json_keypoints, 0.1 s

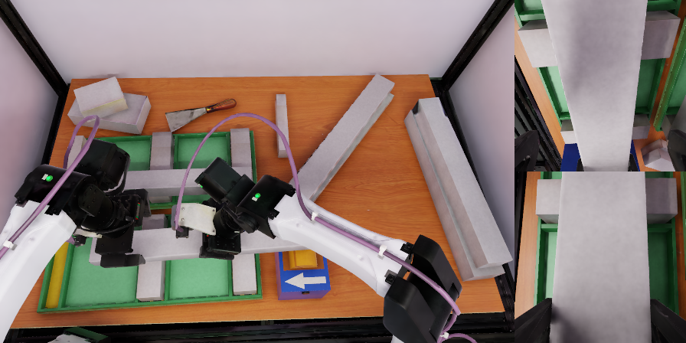R 221 93 141, -6 52 -85, 100 6 -3, 60. L 213 210 178, 3 -24 -97, 100 1 3, 88. Camera -6 1 870, 47 -2 -88, 0 -100 2
{"right": {"points": [228.3, 30.8, 243.6, 181.4, 91.1, 142.7, 261.4, 95.8, 140.2]}, "left": {"points": [209.5, 238.7, 294.5, 267.1, 210.8, 179.5, 159.3, 209.2, 176.5]}}

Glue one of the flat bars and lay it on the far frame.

{"right": {"points": [230.4, 46.7, 248.3, 188.3, 114.9, 151.6, 262.4, 118.7, 150.5]}, "left": {"points": [210.3, 237.7, 264.4, 273.4, 207.6, 152.9, 165.5, 202.2, 145.9]}}
